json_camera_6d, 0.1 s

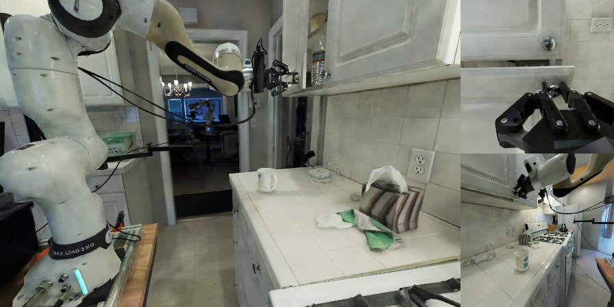R 255 -300 742, 100 -4 5, 3 97 24, 31. Camera 382, -4 -97 -22
{"arm": {"position": [0.255, -0.300, 0.742], "rotation": [0.063, 0.233, -0.970, 0.029, 0.971, 0.236], "gripper": 0.031}}

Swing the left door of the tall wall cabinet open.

{"arm": {"position": [0.186, -0.303, 0.764], "rotation": [0.018, 0.217, -0.976, 0.035, 0.975, 0.218], "gripper": 0.019}}
